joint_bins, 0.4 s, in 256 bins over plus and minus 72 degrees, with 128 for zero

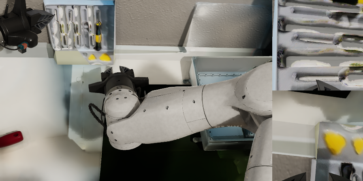R joints -1 -66 -39 -100 -69 20 62, 546 -55 95, 86 3 -52, -9 99 -9, 21. L joints 54 -64 -70 -73 38 -29 -38, 644 116 188, 66 -67 -32, -36 10 -93, 0. Camera -5 -7 922, 50 -10 -86, -5 -99 9

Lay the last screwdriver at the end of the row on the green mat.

116 109 131 156 116 147 134 58 128 128 128 128 128 128 128 1
